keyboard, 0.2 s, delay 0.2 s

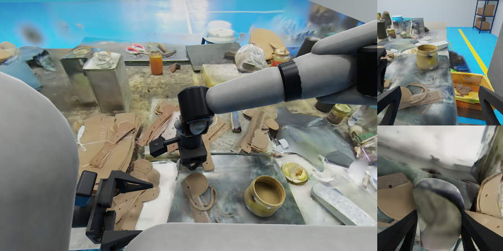R 11 472 321, 1 100 0, -21 1 98, 48. L -81 376 145, 99 8 8, 9 0 -100, 89. Base. Camera 542, 1 71 71, 100 -1 0

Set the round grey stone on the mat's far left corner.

R> a1 f9 s2 z12
